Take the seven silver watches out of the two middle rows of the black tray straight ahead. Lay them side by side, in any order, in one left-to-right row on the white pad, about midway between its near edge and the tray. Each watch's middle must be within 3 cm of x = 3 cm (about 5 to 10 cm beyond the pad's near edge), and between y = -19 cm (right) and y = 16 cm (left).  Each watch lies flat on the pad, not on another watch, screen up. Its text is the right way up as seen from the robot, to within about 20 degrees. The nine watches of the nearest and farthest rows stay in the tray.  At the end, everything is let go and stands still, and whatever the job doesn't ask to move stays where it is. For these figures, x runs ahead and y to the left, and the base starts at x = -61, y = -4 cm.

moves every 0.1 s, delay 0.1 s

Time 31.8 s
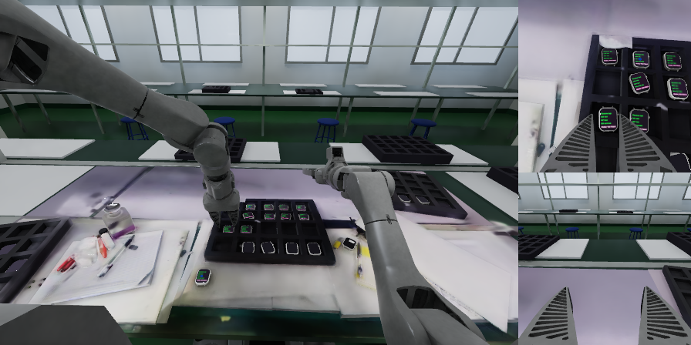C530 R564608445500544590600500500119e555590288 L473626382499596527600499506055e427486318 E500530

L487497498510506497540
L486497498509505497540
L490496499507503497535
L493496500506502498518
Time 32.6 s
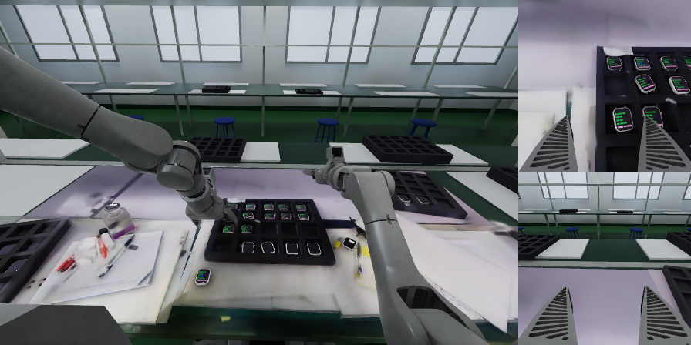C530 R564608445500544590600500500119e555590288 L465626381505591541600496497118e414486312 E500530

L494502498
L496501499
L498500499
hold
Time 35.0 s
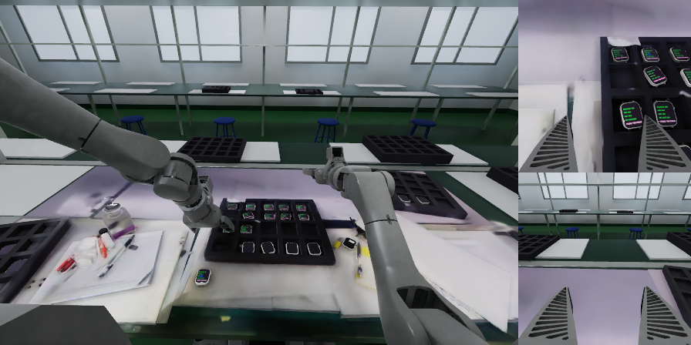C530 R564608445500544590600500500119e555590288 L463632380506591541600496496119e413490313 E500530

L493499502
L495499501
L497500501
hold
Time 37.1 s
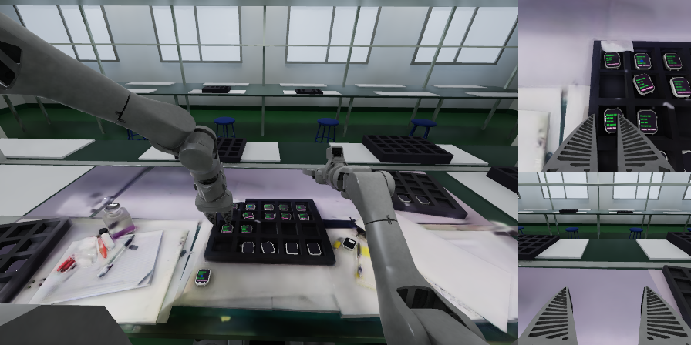C530 R564608445500544590600500500119e555590288 L470626384501596529600499501033e423486318 E500530

L508500500497499500500
L507501500497500501500
L508501500497500501500
L506501500e503506504
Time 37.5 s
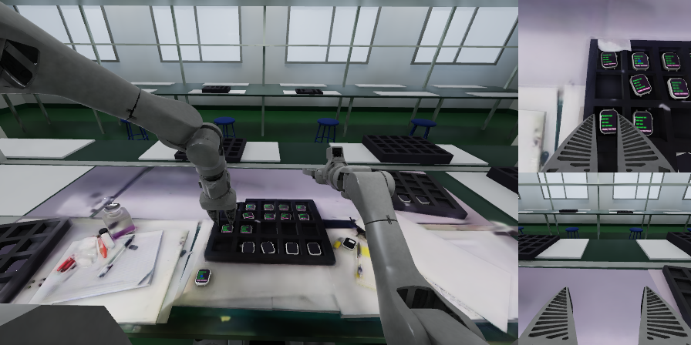C530 R564608445500544590600500500119e555590288 L473626384500597525600499502033e426487319 E500530

L503501499e499505502
L500502498
hold
hold
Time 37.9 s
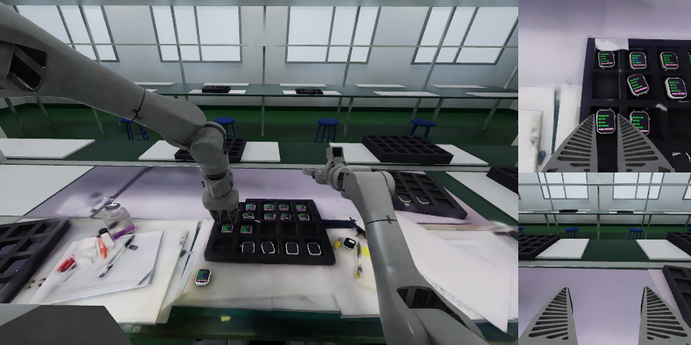C530 R564608445500544590600500500119e555590288 L473626384500597524600499502033e427488320 E500530

L499504500500499501500
L500507500500498500500
L501505500
L501504500
L501505500
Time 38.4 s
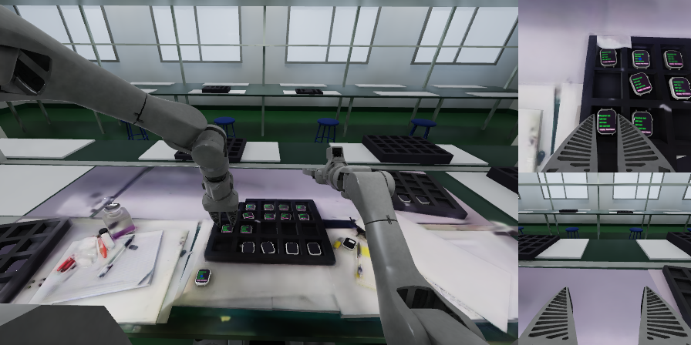C530 R564608445500544590600500500119e555590288 L473628384499597524600500503033e427489320 E500530

L501507500
L502507501
L502505501
L502503501
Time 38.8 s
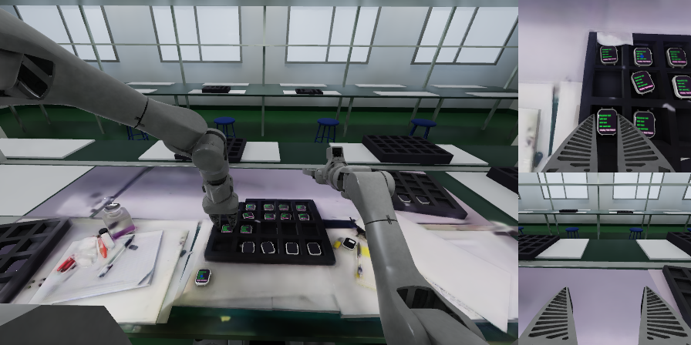C530 R564608445500544590600500500119e555590288 L473630384499597524600500503033e427491321 E500530

L501502501e498506501
L501501501e498505501
hold
hold
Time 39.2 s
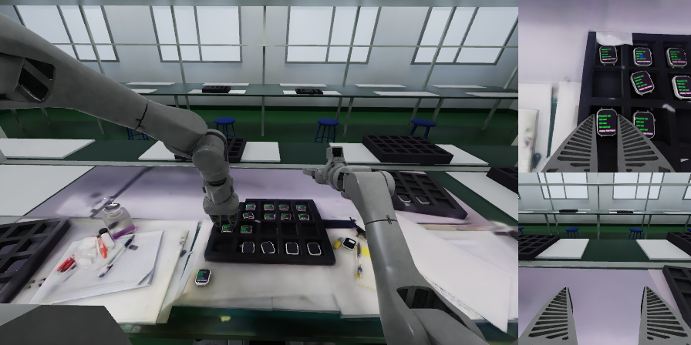C530 R564608445500544590600500500119e555590288 L473630384500597524600500503033e426492321 E500530

hold
L501501501500500500492
L501501501500500500492
L500501501500500500493
L500499499500500500495
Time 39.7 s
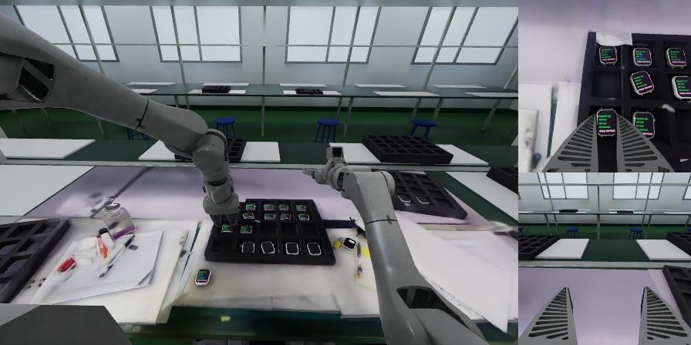C530 R564608445500544590600500500119e555590288 L473630384500597524600500503030e426491321 E500530

L500498499500500500495
L500499499500500500495
L500499500500500500505
L500499499500504500500
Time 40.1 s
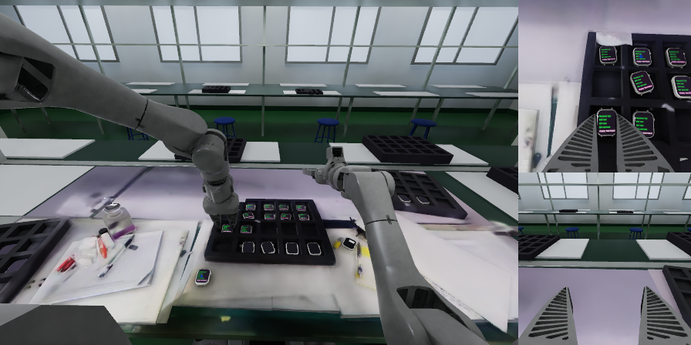C530 R564608445500544590600500500119e555590288 L473630384500597524600500503030e426491321 E500530

L500498497500508500500
L501498498500510500500
L502498499500510500500
L501499500500509500500
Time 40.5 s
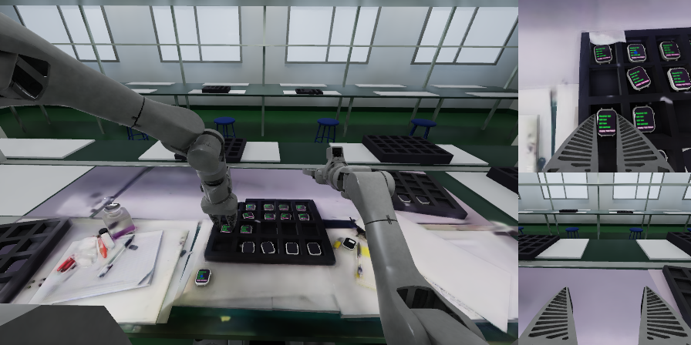C530 R564608445500544590600500500119e555590288 L473630383502597524600500491030e425490320 E500530

L500499500500509499500
L500499499500510499500
L500499499500510500500
L500499500500509500500
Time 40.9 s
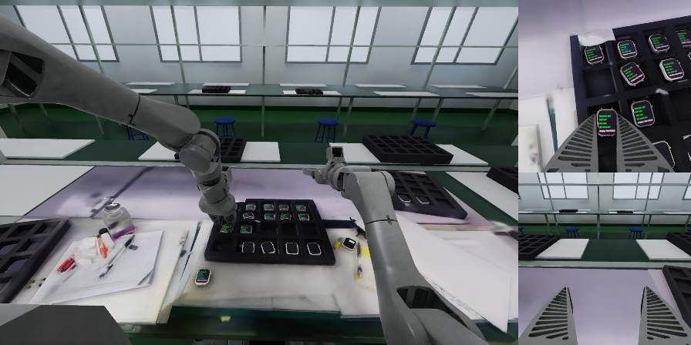C530 R564608445500544590600500500119e555590288 L473630383506597524597500477030e424490320 E500530

L500499500500509500500e495502499
L500499500500509500500e495503499
L500501499499509499500
L500501498499510499500
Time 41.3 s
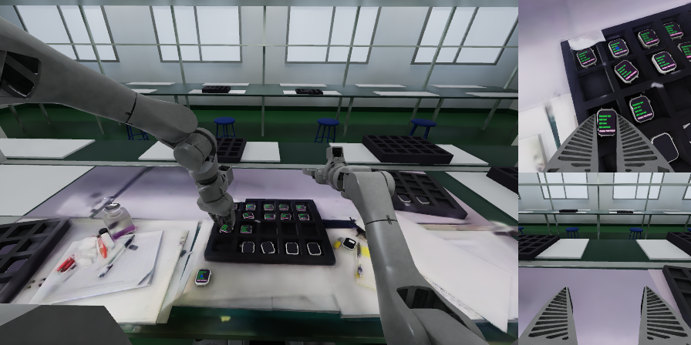C530 R564608445500544590600500500119e555590288 L473630383509597523593500464030e423490319 E500530

L499500499500510500500
L499500499500509500500
L499500500500509500500
L499500500500509500500
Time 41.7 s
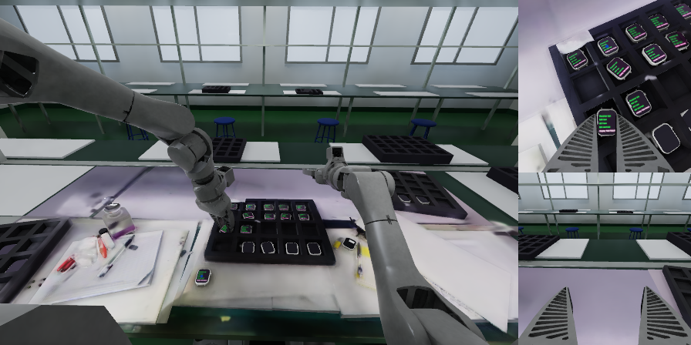C530 R564608445500544590600500500119e555590288 L473630383512597521587499452030e423490319 E500530

L498500499500509500500
L499500499500509500500
L499500499499509500500
L499500499499510500500
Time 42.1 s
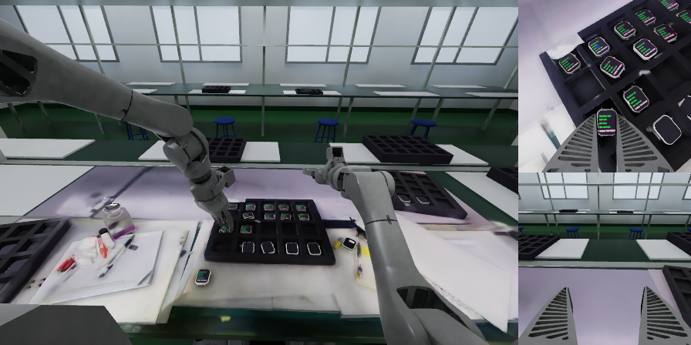C530 R564608445500544590600500500119e555590288 L473630383515597520580499440030e423490319 E500530

L499500499500510501500
L499500499500509501500
L500499499500509500500e497502500
L500499499500510500500e496503499
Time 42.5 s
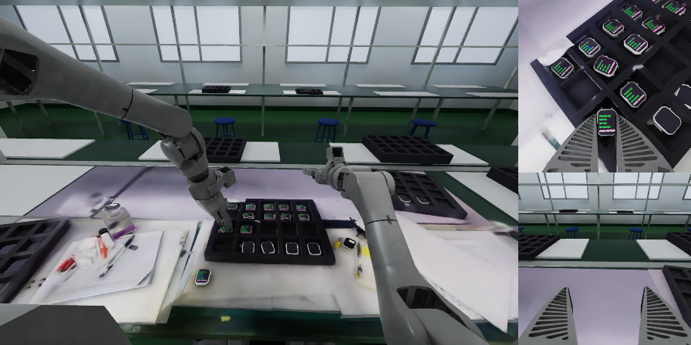C530 R564608445500544590600500500119e555590288 L472630383517597518571500430030e423490319 E500530

L500500498499509499500
L501501498499509499500
L501500499500509500500
L501500499500506500500
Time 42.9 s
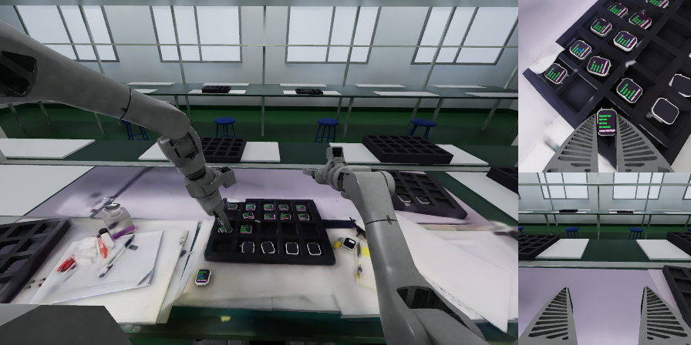C530 R564608445500544590600500500119e555590288 L472630383520597515561500421030e422490319 E500530

hold
hold
hold
hold
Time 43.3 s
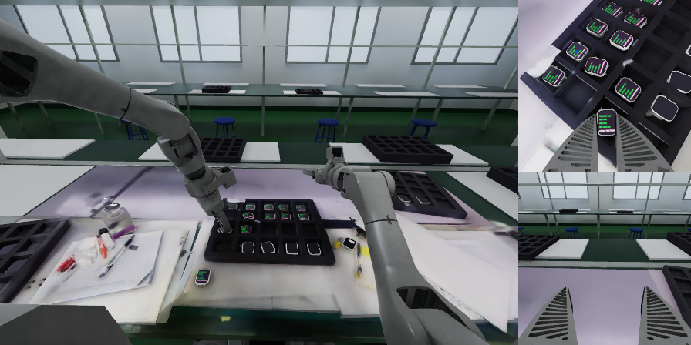C530 R564608445500544590600500500119e555590288 L472630383520597515560500420030e423490319 E500530

L502499500500496500500
L503498501500493500500
L504498501500491500514
L505500501500491500506
L503501500500495500500
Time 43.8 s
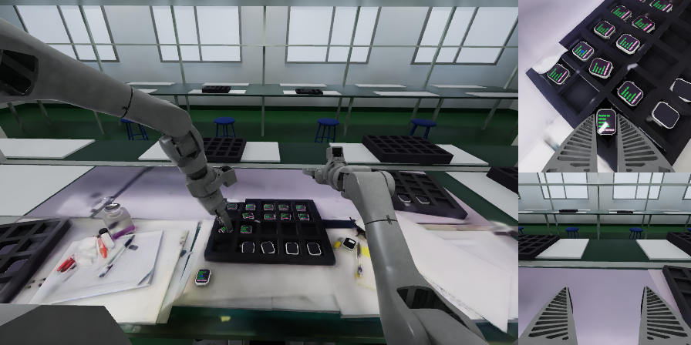C530 R564608445500544590600500500119e555590288 L473629384518597517569500428038e423490319 E500530

L502501499
hold
hold
hold
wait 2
